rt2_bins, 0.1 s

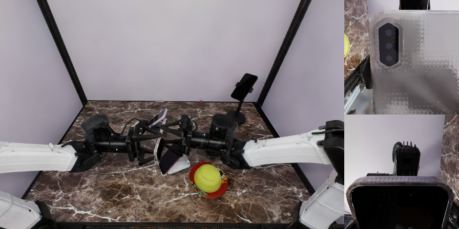R 231 27 242, 18 98 0, -1 0 -100, 76. L 195 50 234, -1 -100 -3, 4 -3 100, 94. Camera -144 5 660, 76 0 -65, 0 -100 1

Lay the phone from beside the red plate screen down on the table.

0 128 128 127 127 128 128 158 128 128 128 128 129 128 1
